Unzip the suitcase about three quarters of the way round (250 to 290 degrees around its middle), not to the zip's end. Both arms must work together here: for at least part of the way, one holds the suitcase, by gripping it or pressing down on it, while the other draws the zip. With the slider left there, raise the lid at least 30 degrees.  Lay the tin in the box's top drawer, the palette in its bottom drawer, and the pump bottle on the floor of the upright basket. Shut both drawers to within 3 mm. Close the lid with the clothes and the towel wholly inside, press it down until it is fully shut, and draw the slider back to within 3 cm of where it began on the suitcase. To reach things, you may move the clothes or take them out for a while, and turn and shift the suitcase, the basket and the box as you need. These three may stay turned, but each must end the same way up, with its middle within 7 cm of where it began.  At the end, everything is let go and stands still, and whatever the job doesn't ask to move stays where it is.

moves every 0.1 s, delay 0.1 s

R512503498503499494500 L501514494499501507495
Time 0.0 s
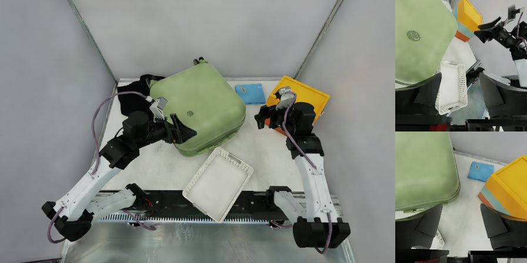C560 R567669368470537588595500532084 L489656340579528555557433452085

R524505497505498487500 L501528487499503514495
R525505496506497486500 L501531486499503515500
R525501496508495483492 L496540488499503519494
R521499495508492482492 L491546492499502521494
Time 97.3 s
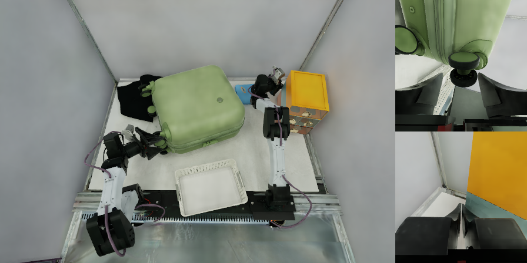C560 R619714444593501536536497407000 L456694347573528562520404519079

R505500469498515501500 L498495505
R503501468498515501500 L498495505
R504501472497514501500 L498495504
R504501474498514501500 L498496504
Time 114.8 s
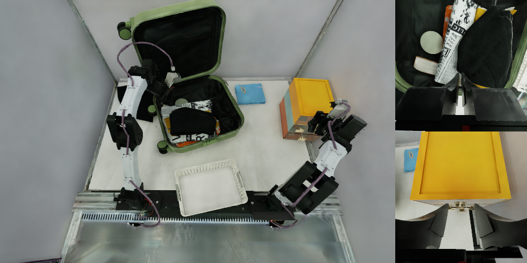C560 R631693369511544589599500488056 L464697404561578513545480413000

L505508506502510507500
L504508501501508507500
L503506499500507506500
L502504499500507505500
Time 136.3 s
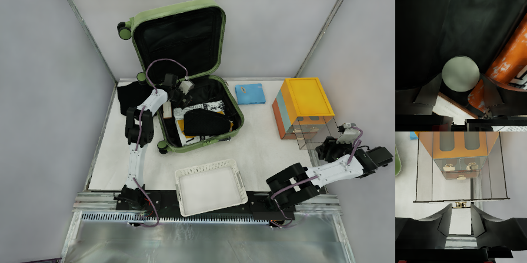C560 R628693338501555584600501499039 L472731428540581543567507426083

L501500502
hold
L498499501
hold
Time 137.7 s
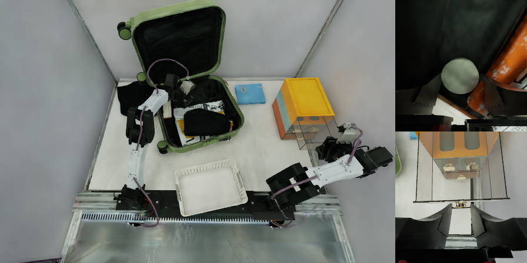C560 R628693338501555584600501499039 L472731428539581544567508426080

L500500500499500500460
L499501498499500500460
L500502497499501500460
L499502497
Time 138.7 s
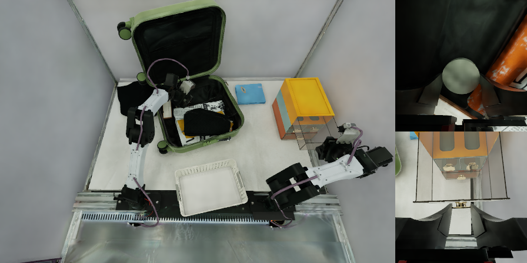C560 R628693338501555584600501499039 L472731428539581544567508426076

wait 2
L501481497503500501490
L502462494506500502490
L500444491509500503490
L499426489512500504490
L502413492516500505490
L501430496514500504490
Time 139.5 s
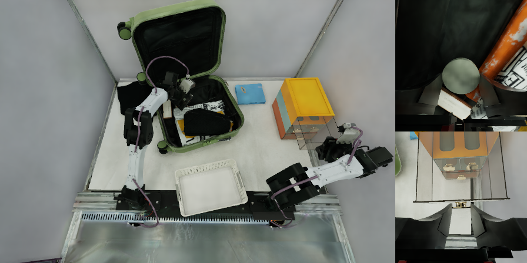C560 R628693338501555584600501499039 L472722425538580546566511426076

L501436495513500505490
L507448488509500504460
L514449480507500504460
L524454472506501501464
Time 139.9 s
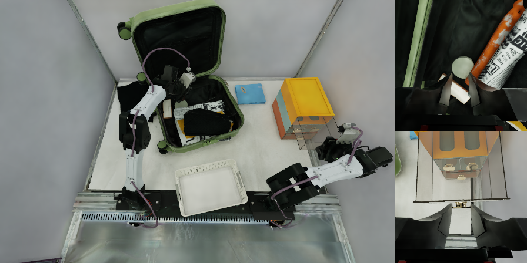C560 R628693338501555584600501499039 L475707422537577552564519426032

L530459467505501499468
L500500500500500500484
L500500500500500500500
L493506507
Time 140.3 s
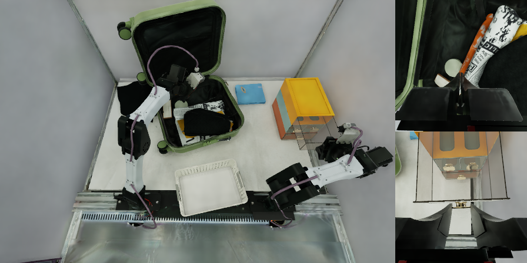C560 R628693338501555584600501499039 L483700416540575552560521423000

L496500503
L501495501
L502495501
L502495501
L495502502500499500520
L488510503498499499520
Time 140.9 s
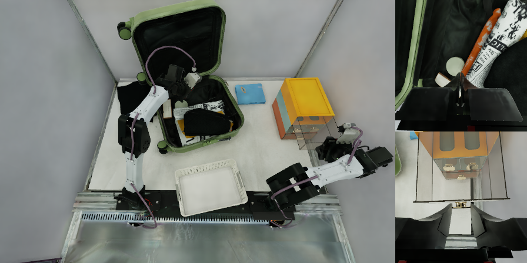C560 R628693338501555584600501499039 L480702418539576552562520424001

L483517504496498499538
L480524504495498498522
L476528505494497498536
L477531505494497498521
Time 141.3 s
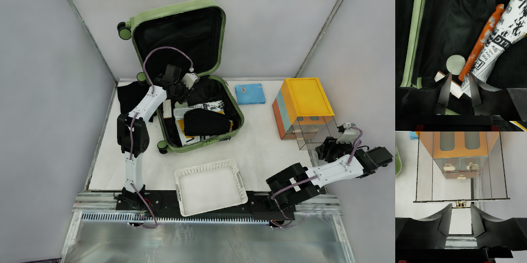C560 R627693337500555584600501499039 L476705418539577550563517424042

L486525505496499498515
L489522506496499498521
L491519507496499498521
L493516507497499498515
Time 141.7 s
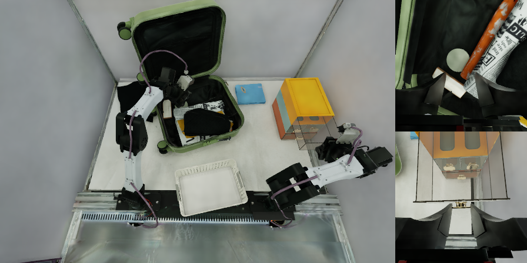C560 R627693337500555584600501499039 L471711418538580547565513425072

L492515507498499499505
L494511506
L495510505
L495512505
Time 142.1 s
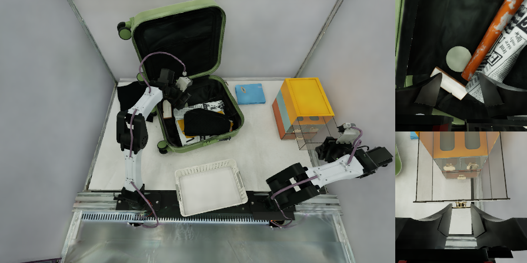C560 R627693337500555584600501499039 L469714419538581545566510426083

L494515504
L493516503
L494515503
L495512503
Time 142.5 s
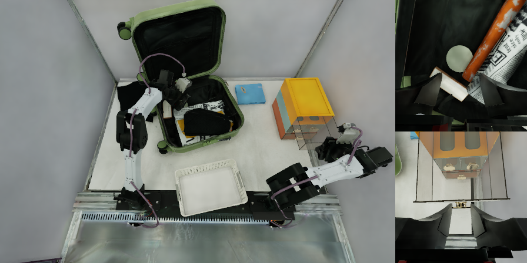C560 R627693337500555584600501499039 L468717419538581545566510426083

L496508504
L498506504
L498505503
L498505503
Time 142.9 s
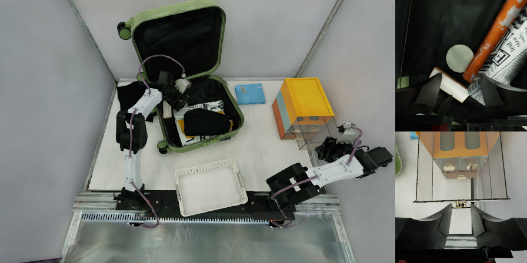C560 R627693337500555584600501499039 L468718419538581545566510426083

L498506502
L498506502
L498505501
L499504501
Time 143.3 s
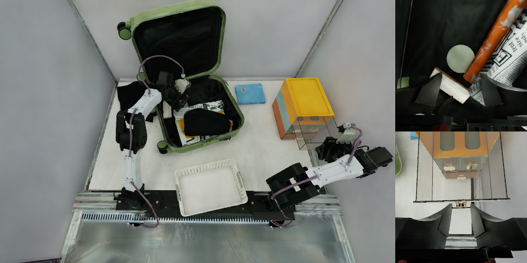C560 R627693337500555584600501499039 L467718420539580546566510426083

L500503500
L500502500
hold
hold
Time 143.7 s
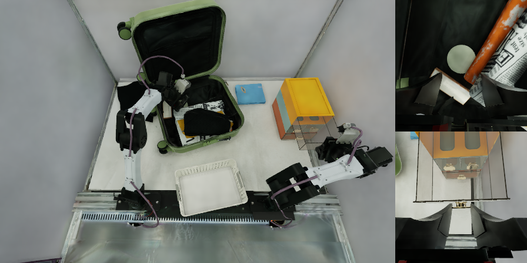C560 R627693337500555584600501499039 L467719420539580546566510426083

hold
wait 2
L504507504498500499500
L509514508497500499500
L511518511497500499500
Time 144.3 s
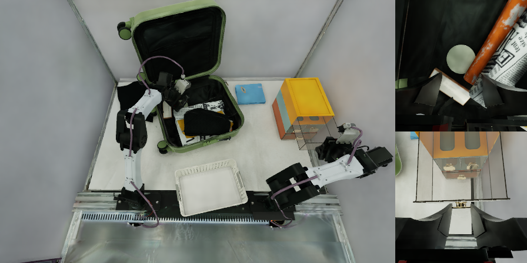C560 R627693337500555584600501499039 L467721420539580545566509425083

L512515511
L509503507
L509497508
L511495510503499498500
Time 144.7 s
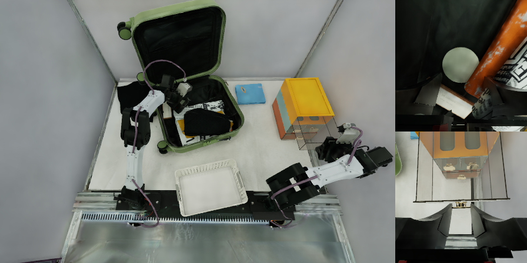C560 R627693337500555584600501499039 L468729422538583541566507425083

L511497510503499498500
L512499509502499498500
L512499508502499498500
L512498509502499498500
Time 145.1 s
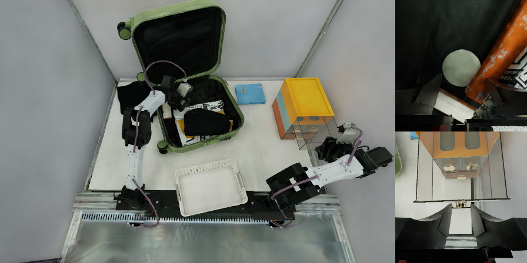C560 R627693337500555584600501499039 L468731423539583541566507425083

L511498508502499498500
L510497508502498498500
L509497506502498498500
L509497506
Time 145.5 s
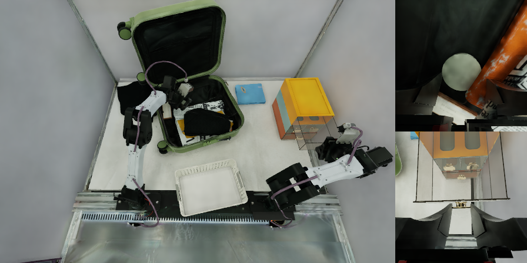C560 R627693337500555584600501499039 L469732424539582542566507425083

L508497504
L508497503
L508497503
L507497503
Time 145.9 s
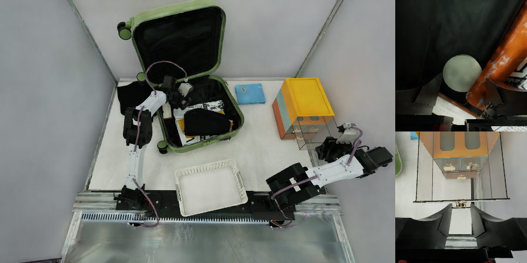C560 R627693338500555584600501499039 L470732425540581542566507425083

L507497502
L505497502
L502497502
L499497502
